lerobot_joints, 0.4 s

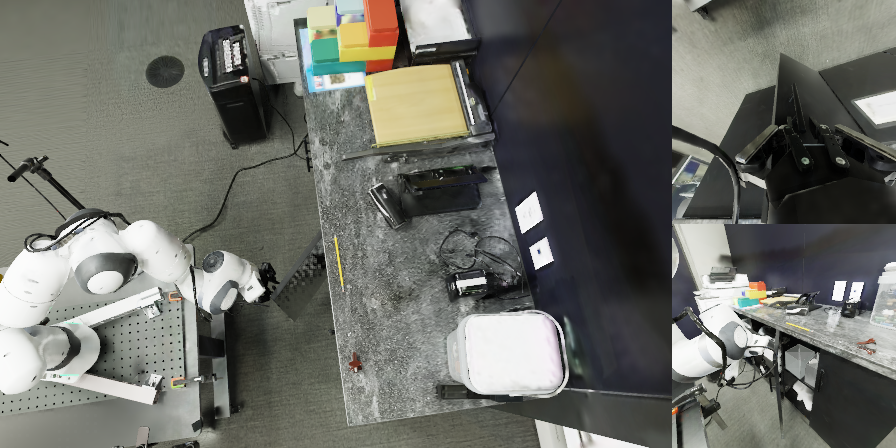R joints 40 59 -26 -117 -26 192 72, 579 157 -146, 38 -10 -92, 26 96 1, 32. Camera 768 -132 1427, 3 30 -95, 100 -10 0
{"j1.pos": 40.4, "j2.pos": 59.1, "j3.pos": -25.5, "j4.pos": -116.8, "j5.pos": -26.4, "j6.pos": 192.4, "j7.pos": 72.2, "grip.pos": 38}

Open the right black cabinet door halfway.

{"j1.pos": 44.8, "j2.pos": 45.8, "j3.pos": -28.7, "j4.pos": -128.2, "j5.pos": -28.5, "j6.pos": 190.0, "j7.pos": 70.7, "grip.pos": 38}
